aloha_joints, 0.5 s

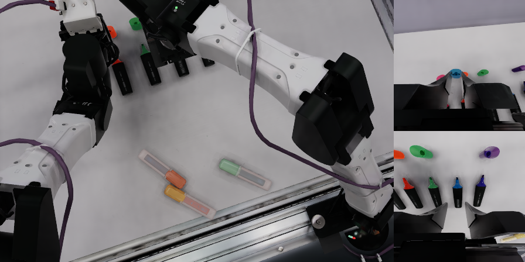R joints 31 136 119 -56 11 31, 436 -47 47, 34 1 -94, -1 -100 -1, 51. L joints -26 124 71 32 -18 -6, 539 101 65, 94 -11 -33, -11 -99 0, 26. Camera 174 -1 734, 13 -5 -99, -32 -95 0
[-0.461, 2.162, 1.243, 0.560, -0.317, -0.111, 0.29, 0.544, 2.375, 2.083, -0.969, 0.193, 0.538, 0.57]

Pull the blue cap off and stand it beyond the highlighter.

[-0.597, 2.258, 1.476, 0.382, -0.453, -0.173, 0.10, 0.483, 2.264, 2.120, -1.117, 0.176, 0.479, 0.56]
